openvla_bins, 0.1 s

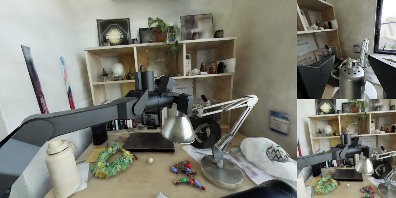R 146 -10 429, 88 -13 46, 48 25 -84, 69. Camera 480, -7 -98 -19

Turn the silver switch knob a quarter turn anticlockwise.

128 128 128 128 128 128 198
